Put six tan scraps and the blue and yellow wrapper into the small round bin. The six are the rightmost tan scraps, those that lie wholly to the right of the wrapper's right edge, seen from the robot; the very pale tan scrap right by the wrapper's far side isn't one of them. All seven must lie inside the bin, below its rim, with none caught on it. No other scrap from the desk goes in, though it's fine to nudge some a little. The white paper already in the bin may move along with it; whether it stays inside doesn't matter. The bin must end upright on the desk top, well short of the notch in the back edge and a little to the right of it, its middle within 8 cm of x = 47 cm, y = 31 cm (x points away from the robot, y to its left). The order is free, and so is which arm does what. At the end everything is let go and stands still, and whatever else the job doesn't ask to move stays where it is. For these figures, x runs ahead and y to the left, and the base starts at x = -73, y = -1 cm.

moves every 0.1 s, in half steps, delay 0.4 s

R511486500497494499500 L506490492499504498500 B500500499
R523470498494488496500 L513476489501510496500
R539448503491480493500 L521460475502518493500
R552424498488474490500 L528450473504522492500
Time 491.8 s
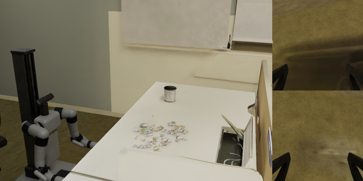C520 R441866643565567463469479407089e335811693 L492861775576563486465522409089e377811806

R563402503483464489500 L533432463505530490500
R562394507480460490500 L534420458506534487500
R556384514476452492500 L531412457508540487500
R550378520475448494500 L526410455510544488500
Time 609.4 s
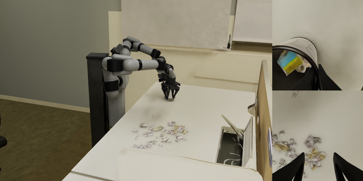C520 R555671680500600500589500546044e475606638 L555682763498598479400500507005e489614826

L603492450500488498500
L605490447500488498500
L601496448500488500500
L599494448498488500500
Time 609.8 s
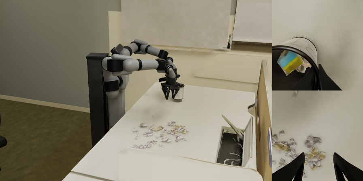C520 R555671680500600500589500546044e475606638 L573683757500598479400499496005e507620821

L598492446498486500500
L599490448500486498500
L591490449500488498500
L584490448498490500500
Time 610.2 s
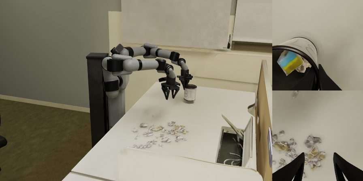C520 R555671680500600500589500546044e475606638 L591682751502598480401499487005e522625811

L575494453498492500500
L567498454500492498500
L554506459500494498500
L546512462
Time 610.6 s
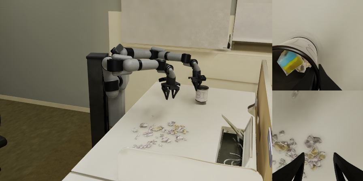C520 R555671680500600500589500546044e475606638 L611682744504598480403499475005e534628795

L527522473
L510530479
L503530488e502504482
L505520493e500498486
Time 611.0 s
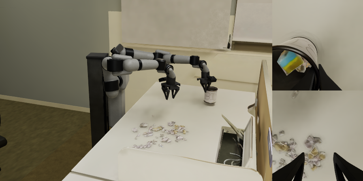C520 R555671680500600500589500546044e475606638 L625682738507598481405500468005e540630779

L504504498
L502500496
L502498496
L502496496
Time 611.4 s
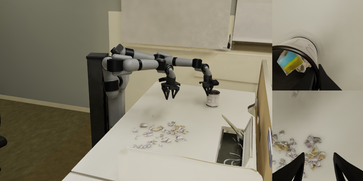C520 R555671680500600500589500546044e475606638 L627688735506598480405499469005e542632773

L502498496
L502498496
L502498496
hold
L500498496
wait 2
